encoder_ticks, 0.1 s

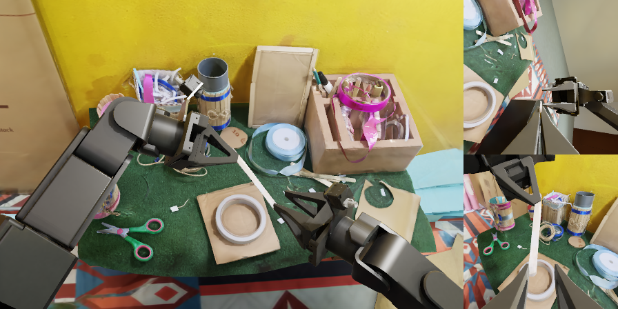R joints -20 30 41 -106 -36 0 24, 449 -53 166, 70 67 -24, 70 -72 0, 28. L joints 53 -23 -51 65 114 -6 -73, 517 31 205, -15 -91 -39, -35 -32 88, 0. Camera 184 93 738, 53 -10 -84, -10 -99 6
1820,2394,2514,839,1636,2050,2325,28,2656,1786,1465,2787,3345,1984,1213,0

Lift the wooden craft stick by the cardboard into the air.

1832,2444,2494,830,1599,2061,2336,28,2686,1752,1467,2780,3319,1994,1223,0
